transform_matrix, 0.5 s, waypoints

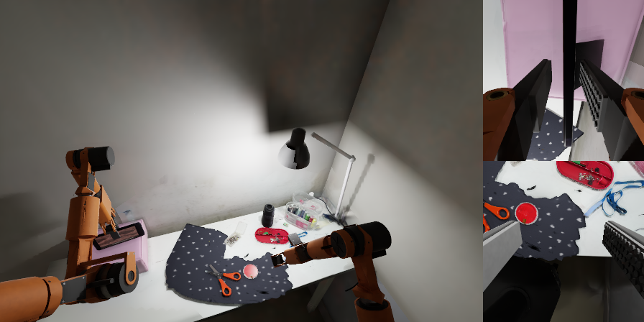R 429 -138 188, 39 15 -91, 37 -93 0, 72. L 502 447 168, -1 0 -100, 90 44 -1, 26. Base. Camera 61 -1 880, 77 2 -64, 4 -100 1
right matrix: 0.844 0.366 0.392 0.429 0.332 -0.930 0.155 -0.138 0.421 0.000 -0.907 0.188; gripper: 0.072
left matrix: -0.443 0.896 -0.009 0.502 0.896 0.443 0.005 0.447 0.008 -0.006 -1.000 0.168; gripper: 0.026
base: 0.000 0.000 0.000

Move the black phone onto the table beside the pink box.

right matrix: 0.845 0.366 0.391 0.429 0.331 -0.931 0.156 -0.138 0.421 -0.003 -0.907 0.188
left matrix: -0.446 0.895 -0.008 0.498 0.895 0.446 0.004 0.448 0.007 -0.005 -1.000 0.188; gripper: 0.000
